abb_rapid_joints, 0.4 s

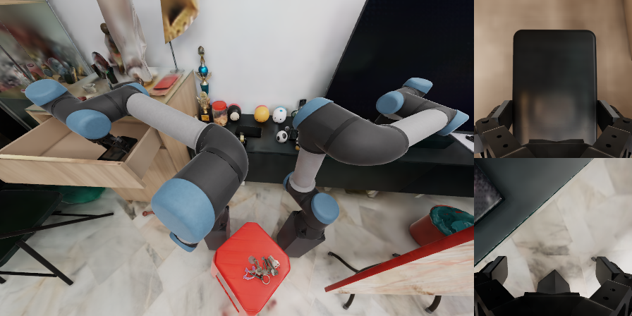R joints -238 -101 104 -94 -89 -17, 333 -531 755, 2 -1 -100, -66 -75 -1, 85. L joints -116 -108 103 -94 -102 70, 105 647 815, 26 4 -96, -11 -99 -7, 79. Camera -328 115 1277, 68 4 -73, 8 -100 1
T_ROB_R: MoveAbsJ [-238.3,-101.4,104.1,-94.0,-89.5,-17.0], vmax, fine, tool0;
T_ROB_R: g_MoveTo 85.0;
T_ROB_L: MoveAbsJ [-116.4,-107.6,102.7,-94.4,-102.3,69.5], vmax, fine, tool0;
T_ROB_L: g_MoveTo 79.0;

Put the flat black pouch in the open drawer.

T_ROB_L: MoveAbsJ [-115.7,-104.7,104.5,-93.8,-103.3,71.9], vmax, fine, tool0;
T_ROB_L: g_MoveTo 39.0;
